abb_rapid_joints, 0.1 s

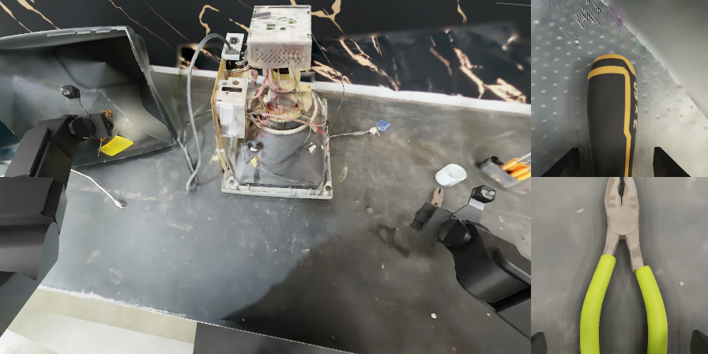R joints 13 49 27 -121 -58 -71 27, 384 -388 37, 51 -32 -80, -53 -85 0, 81. L joints 32 -33 -3 44 28 -11 -33, 689 529 42, 73 14 -67, 18 -98 -1, 42. Torso joints 60. Base. Camera 220 27 540, 50 0 -87, 0 -100 0
T_ROB_R: MoveAbsJ [13.1,49.0,27.5,-120.6,-58.2,-71.1,26.9], vmax, fine, tool0;
T_ROB_R: g_MoveTo 80.9;
T_ROB_L: MoveAbsJ [31.7,-33.3,-2.5,44.2,27.5,-11.0,-32.9], vmax, fine, tool0;
T_ROB_L: g_MoveTo 41.6;
Set_torso [60.0];
Set_base [0.0,0.0,0.0];

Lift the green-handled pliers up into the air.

T_ROB_R: MoveAbsJ [13.3,47.7,26.7,-117.9,-57.2,-69.3,26.8], vmax, fine, tool0;
T_ROB_R: g_MoveTo 82.3;
T_ROB_L: MoveAbsJ [28.7,-33.4,-0.8,51.4,28.7,-9.4,-37.5], vmax, fine, tool0;
